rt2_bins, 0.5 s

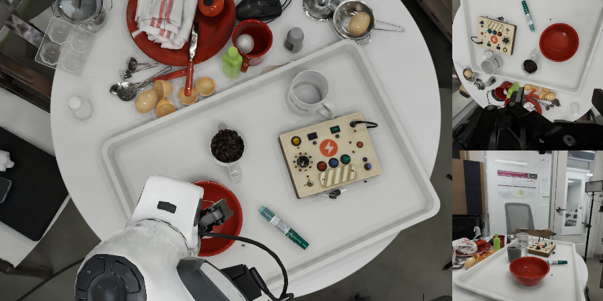R 469 124 468, 17 -21 -96, -15 96 -24, 83. Camera 406 96 1305, 17 -7 -98, -34 -94 0

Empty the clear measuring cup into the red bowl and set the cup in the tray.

0 135 113 90 138 116 123 0
